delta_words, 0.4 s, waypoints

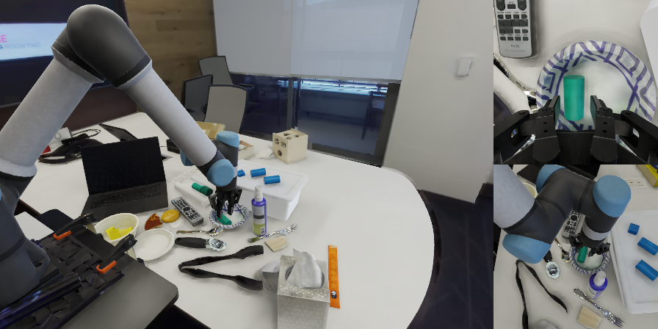R -106 601 784, -11 99 -9, 77 14 62, 38. Camera 653, -2 46 89, 100 4 0

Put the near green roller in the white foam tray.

R left 2 down 21 near 1 tipaway 0 close 1
